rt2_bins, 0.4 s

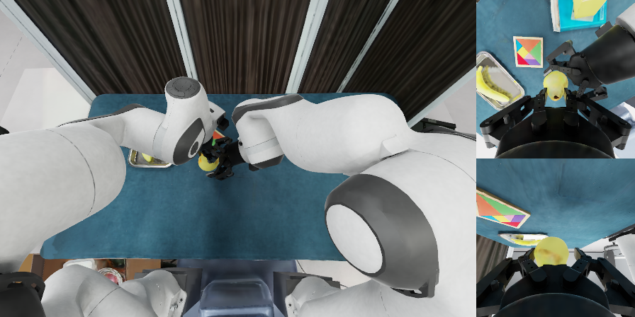R 421 110 121, -7 82 -56, -100 -9 -1, 85. L 423 115 178, 0 0 -100, -59 -81 0, 36. Camera 104 -11 869, 41 2 -91, 4 -100 -1

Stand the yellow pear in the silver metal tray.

0 131 93 161 128 129 128 0 131 132 128 128 128 128 255
